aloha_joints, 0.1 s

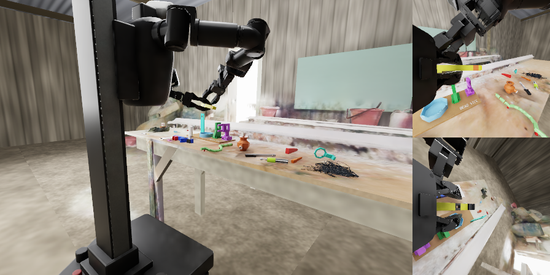R joints -87 -52 89 -107 -98 38 7, 464 4 240, 19 76 -63, 82 -47 -32, 46. L joints 66 161 36 -137 45 41 56, 413 -58 214, 65 -69 -32, -24 21 -95, 18. Camera -577 -840 258, 76 62 -18, 63 -77 0
[1.148, 2.813, 0.634, -2.388, 0.779, 0.724, 0.980, 0.19, -1.516, -0.899, 1.559, -1.875, -1.713, 0.658, 0.131, 0.50]

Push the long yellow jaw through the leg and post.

[1.148, 2.813, 0.634, -2.389, 0.779, 0.724, 0.980, 0.04, -1.505, -0.881, 1.560, -1.868, -1.717, 0.647, 0.109, 0.50]
